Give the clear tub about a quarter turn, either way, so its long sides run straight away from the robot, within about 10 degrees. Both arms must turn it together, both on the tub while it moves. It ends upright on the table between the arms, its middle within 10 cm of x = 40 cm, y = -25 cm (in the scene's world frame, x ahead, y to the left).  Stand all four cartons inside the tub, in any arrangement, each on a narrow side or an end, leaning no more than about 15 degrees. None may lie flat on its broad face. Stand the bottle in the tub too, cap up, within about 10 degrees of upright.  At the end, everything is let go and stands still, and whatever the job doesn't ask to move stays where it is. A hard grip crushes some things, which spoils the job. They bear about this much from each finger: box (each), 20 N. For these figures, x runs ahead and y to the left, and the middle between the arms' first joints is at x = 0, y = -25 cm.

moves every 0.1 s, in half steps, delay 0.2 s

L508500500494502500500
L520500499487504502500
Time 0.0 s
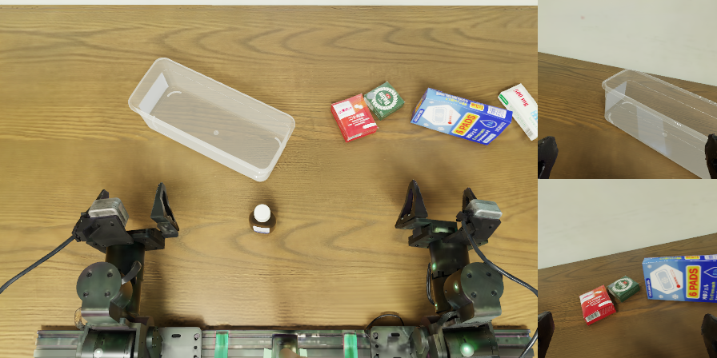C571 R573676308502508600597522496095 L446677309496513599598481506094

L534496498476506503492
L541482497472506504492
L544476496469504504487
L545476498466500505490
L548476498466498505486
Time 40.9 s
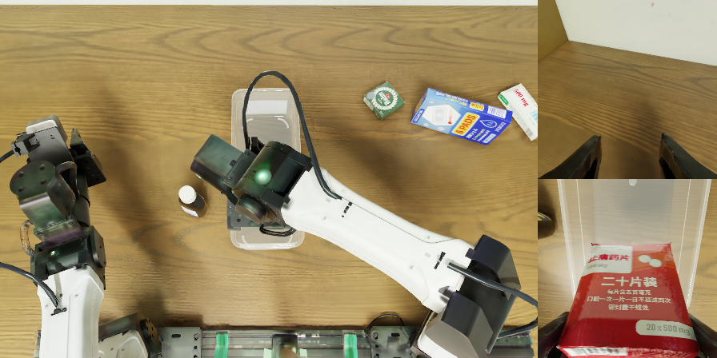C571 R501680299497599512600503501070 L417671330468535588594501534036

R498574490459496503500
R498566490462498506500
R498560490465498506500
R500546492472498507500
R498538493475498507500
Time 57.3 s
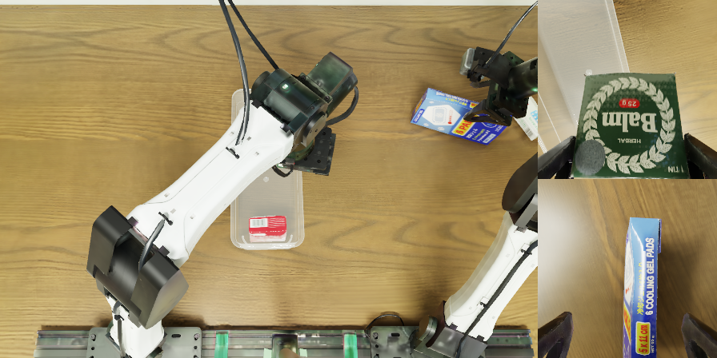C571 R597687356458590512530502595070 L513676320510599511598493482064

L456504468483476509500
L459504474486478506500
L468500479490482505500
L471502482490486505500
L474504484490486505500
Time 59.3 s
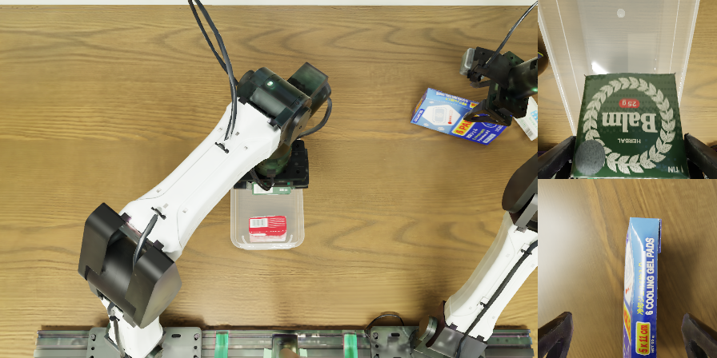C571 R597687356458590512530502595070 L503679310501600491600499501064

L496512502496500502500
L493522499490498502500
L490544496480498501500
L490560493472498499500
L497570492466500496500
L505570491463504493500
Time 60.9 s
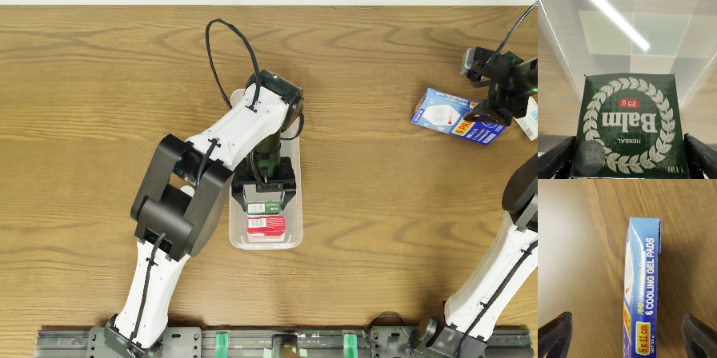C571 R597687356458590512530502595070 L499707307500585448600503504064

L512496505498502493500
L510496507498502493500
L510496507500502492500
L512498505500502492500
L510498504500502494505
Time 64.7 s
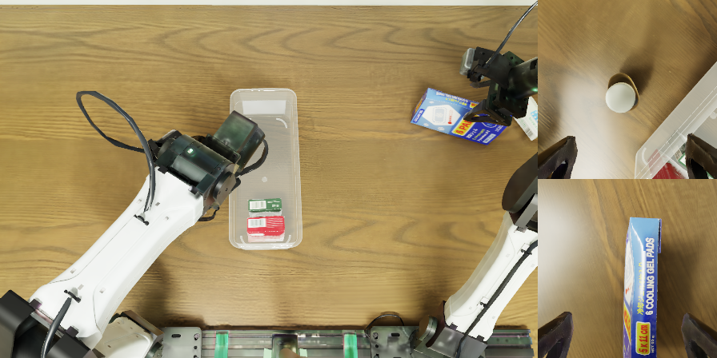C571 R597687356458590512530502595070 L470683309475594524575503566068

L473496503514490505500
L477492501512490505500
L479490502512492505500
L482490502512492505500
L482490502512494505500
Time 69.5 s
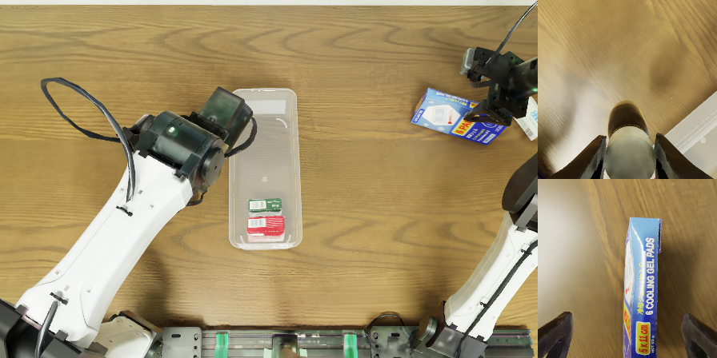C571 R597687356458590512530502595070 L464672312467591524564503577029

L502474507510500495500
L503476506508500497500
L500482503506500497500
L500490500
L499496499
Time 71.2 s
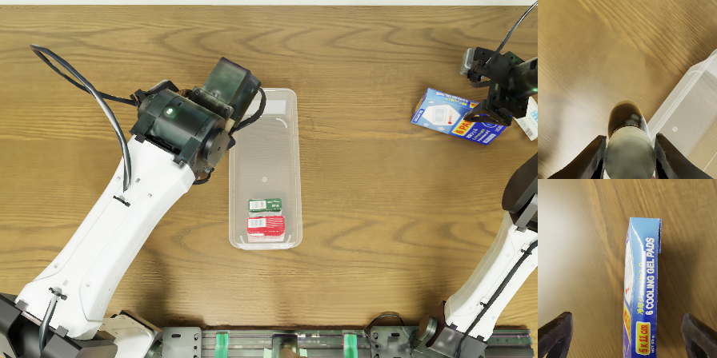C571 R597687356458590512530502595070 L471662322476590535580497560029

L573502550492558503500
L576502550492558503500
L576504550494558503500
L577506549494558503500
L576508547494560503500
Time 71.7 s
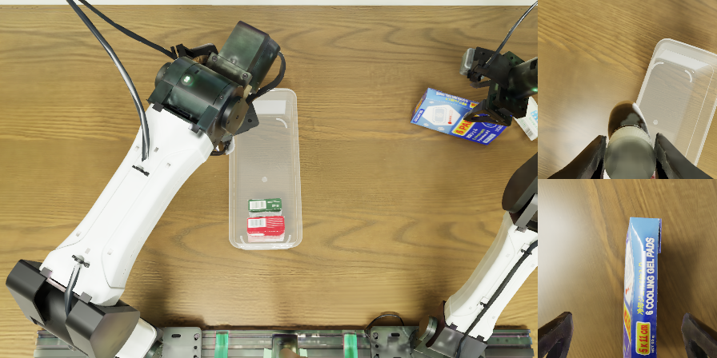C571 R597687356458590512530502595070 L483658334489590541596499529029

L579512547493560502500
L577516546493560502500
L560520530493544502500
L555526526494540500500
L552528526496538499500
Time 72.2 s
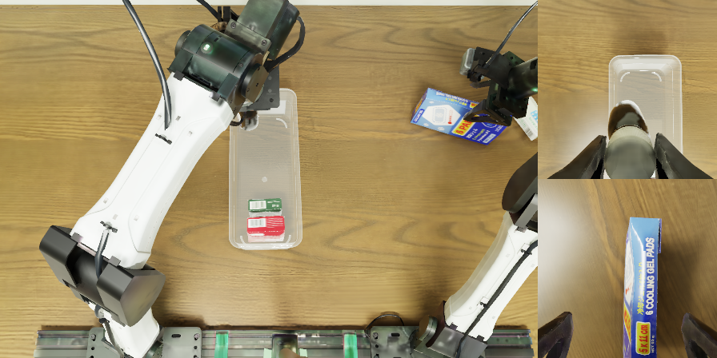C571 R597687356458590512530502595070 L493656343500590543600500499029

L555528528496538499500
L546530518494530500500
L539534514493524499500
L536536511494518497500
L536536514496516496500
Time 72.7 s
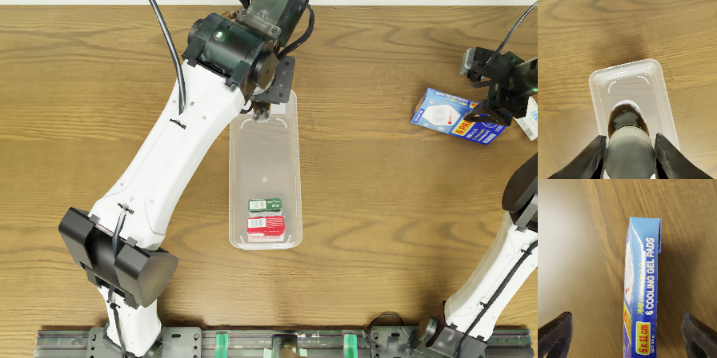C571 R597687356458590512530502595070 L499657347507590542598502480029

L533540511494514497500
L530544508493514499500
L529550507493514499500
L527552506490514499500
L523552499489510501500
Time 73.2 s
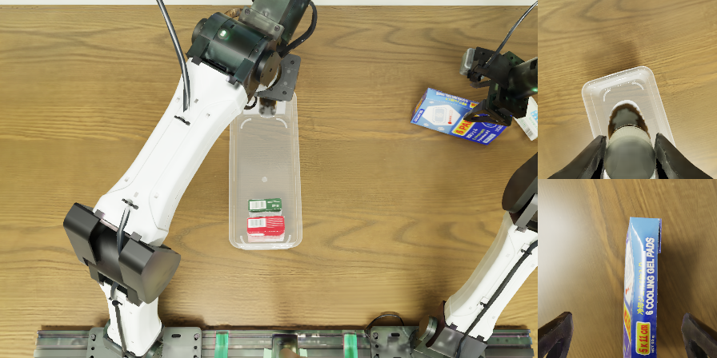C571 R597687356458590512530502595070 L501658349511589544596501474029

L520546499489508501500
L518544498489506501500
L518542498490506499500
L518542498490506499500
L518542498490504499500
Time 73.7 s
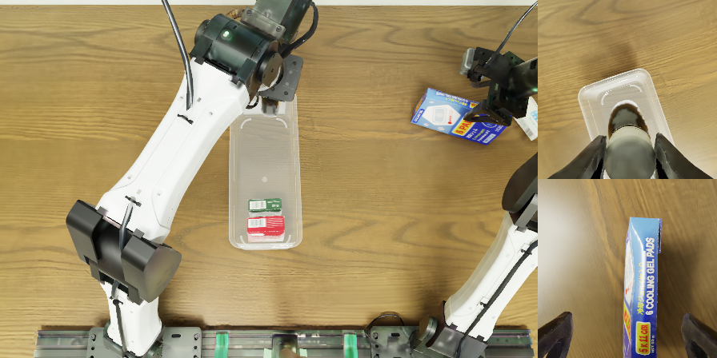C571 R597687356458590512530502595070 L502659350512589544596502471029

L514534496490504499500
L511522497494502500500
L507508498
hold
hold
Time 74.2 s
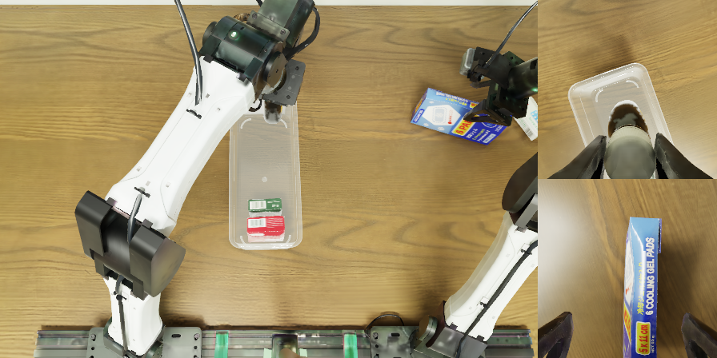C571 R597687356458590512530502595070 L504664350512591539595500469029

hold
R501510501500498500500 L503514500
R503520506 L504528501
R505534507500494500500 L503554497499502501500
R505550510500494500500 L503564494
R505556507499494501500 L500568492
R502554504496496502500 L499562489
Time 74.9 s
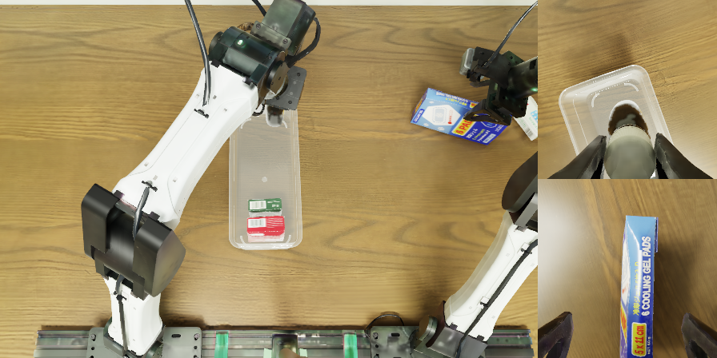C571 R598690358458590513530500596070 L505675351512591539595500469029

R501540501 L498532490
R501536501 L498524490
R500536503 L500522497507500495500
R500532500 L500524494506500497500
R498526496 L498522493
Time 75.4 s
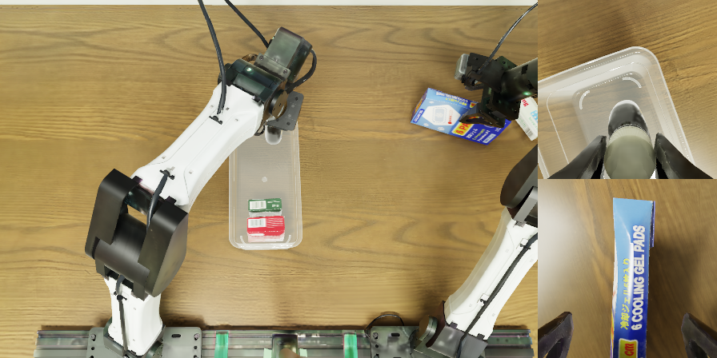C571 R598695359458590513529500596070 L505690351512592537595501468029

R498518496 L500510497
R498516496 L501506499
R498516496 L500504497
R498516496 L500504497
R498512496
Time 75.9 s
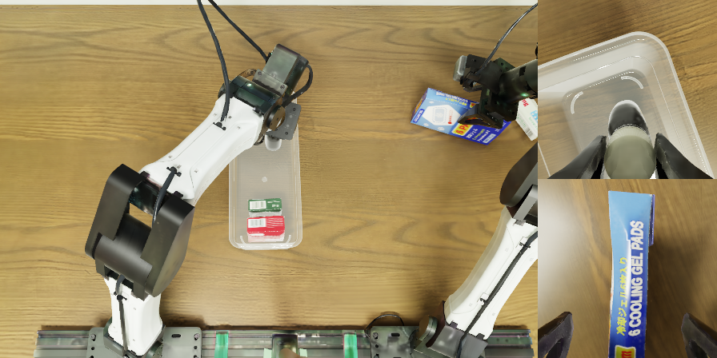C571 R598697359458590512529501596070 L505697350512592538595500468029

R499510499 L498500493
R500506500500498500460 L497500492
R500502500500500500460 L497500492
R500500500500500500477 L497500492
R500500500500500500495 L497500492
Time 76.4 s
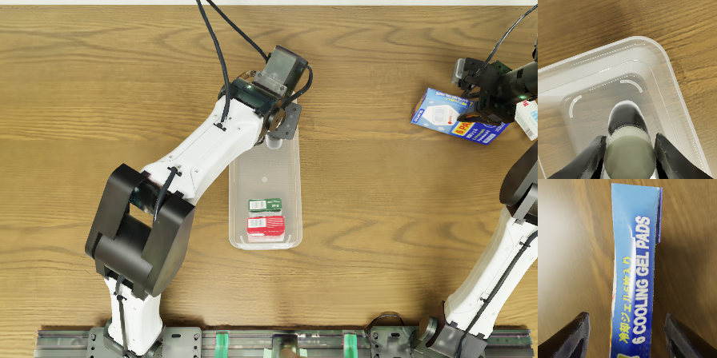C571 R598699359457590511528502596040 L505698351513591540595500468029

L498500493
L498500493
L498500493
R500484500 L498500496
R500472500
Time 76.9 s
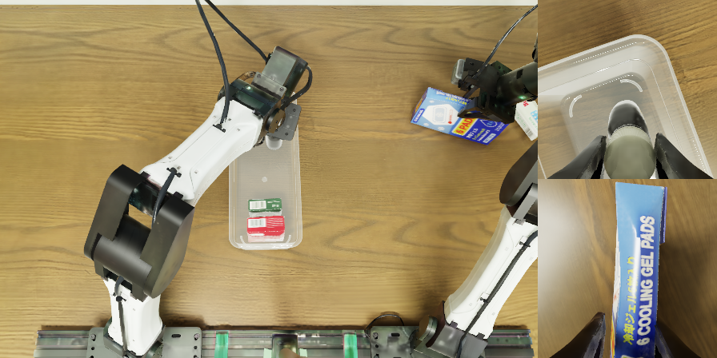C571 R598699359457590511528502596029 L505698351513591540595500468029

R500448503 L500500497500500500514
R503428508 L500500497500500500511
R504412514508500497500 L500484500500500500506
R504410514510500498500 L500462508
R504438514510500498500 L504444514506500497500
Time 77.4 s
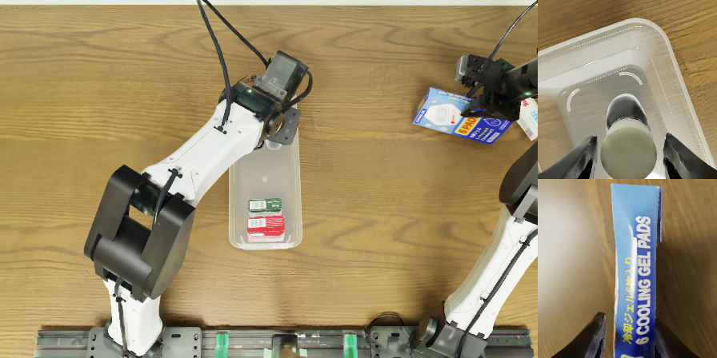C571 R598694357457590507528505596028 L504699349512592538595501468041

R502466513508500500500 L511430524511500494500
R500482508 L510428525512498492500
R499484507 L510438522512498492500
R499480507 L510442522512500492500
R499478507506500500500 L508446521511500494500
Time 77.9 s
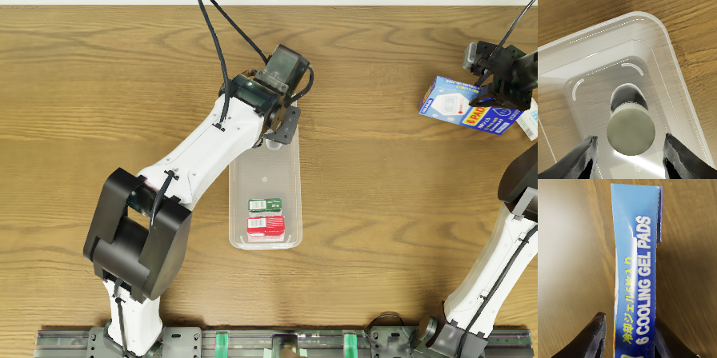C571 R598687358457590509528504596028 L504695347510593535595501468041

R499480504 L507444519510500492500
R499486504 L508444521511498494500
R499492501 L508442521511498494500
R499494501 L508442521511498494500
R499496501 L508450521512500492500
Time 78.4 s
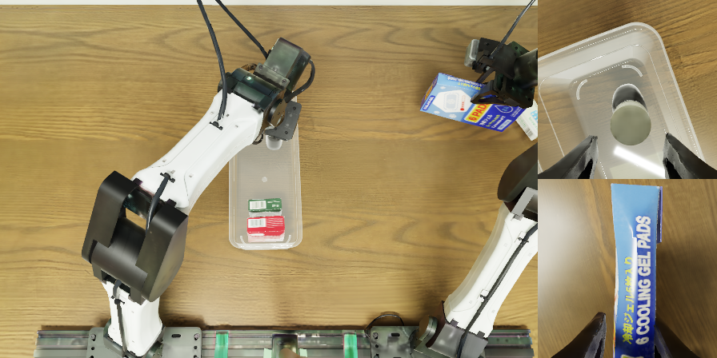C571 R599685359458590510528502596028 L504691347510593535595502468041

L507458519512500492500
L505462518511500494500
L505464518510500492500
L505466518510498492500
L508466518510500492500
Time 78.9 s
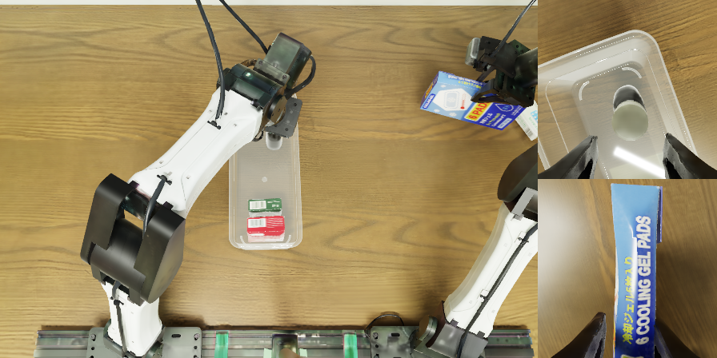C571 R598684359458590511527501596028 L504689348511593535595501468041

L509468517508500494500
L506476511507500495500
L503488506
hold
L500504500
L500504500
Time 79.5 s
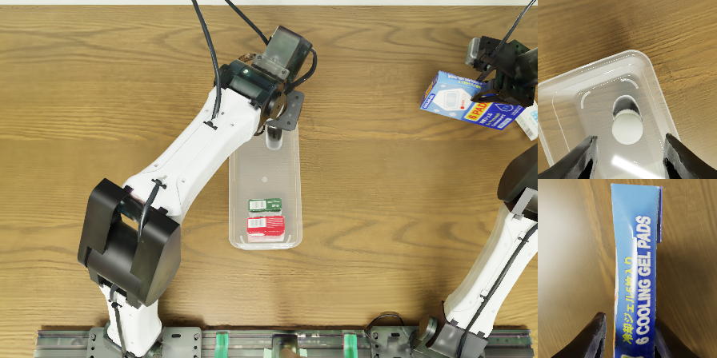C571 R598684359457590511527501596028 L505685350513591540595500468041

L500504500
L500504500
L500504500
L500504500
L500504500
L500504500
hold
R479490502499506499500 L484498488503498500500
R461482505496512499500 L468494476508496500500
R437468505494520497500 L445490456513494498500
R415454504493526496500 L430482450517490499500
R407438502494528495500 L421484450518488501500
R409430499497532492500 L414490452517486502500
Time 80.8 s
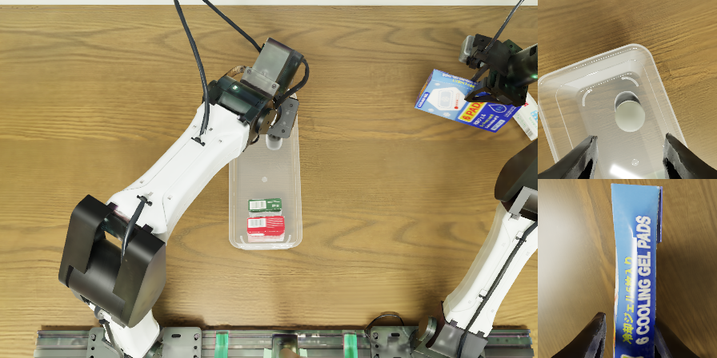C571 R594685360457590510533505594028 L502683346516588545595499468041

R415434496497534492500 L413498451516486503500
R418440493494536492500 L411500449517486505500
R440454492495528493500 L432502462512488505500
R440458492495530493500 L432504462513488506500
R434456489497532492500 L429506460514488505500
